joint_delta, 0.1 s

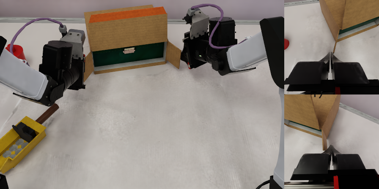R joints 13 117 64 27 -18 -9, 504 -130 57, 75 51 -42, 56 -83 1, 0. L joints -22 102 40 34 -10 -5, 422 179 46, 88 -14 -46, -16 -99 -1, 0. Camera -246 -5 699, 67 0 -74, 1 -100 1

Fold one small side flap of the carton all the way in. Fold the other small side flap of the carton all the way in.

R536489481539542536500 L459523538516443466500
